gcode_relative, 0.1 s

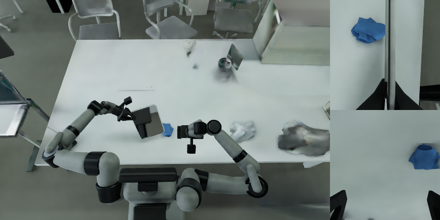R 299 -198 231, 29 -2 -96, 4 100 -1, 89. L 422 120 201, -13 -79 -60, -90 -17 41, 6. Camera -139 -42 1193, 53 -2 -85, -3 -100 1

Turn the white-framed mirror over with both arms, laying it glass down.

T1 G91 G1 X0.0 Y0.0 Z0.0 A0.0 B0.0 C0.0 S89.1
T2 G91 G1 X5.8 Y-3.3 Z5.8 A2.1 B-1.7 C-3.2 S0.0
